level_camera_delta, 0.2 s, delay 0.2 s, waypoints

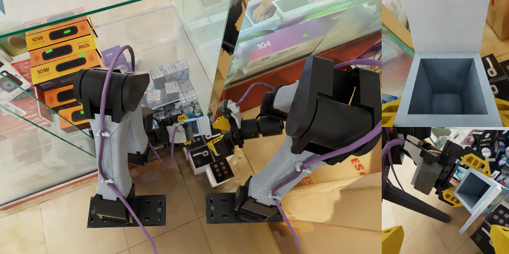R 78 614 206, -89 46 0, 26 49 84, 85. L -5 694 253, 79 46 40, 21 41 -89, 57. Camera 1116, 1 94 35, 100 -1 0

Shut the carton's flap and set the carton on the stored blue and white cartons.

R500500500501500500501 L501498500501500499496
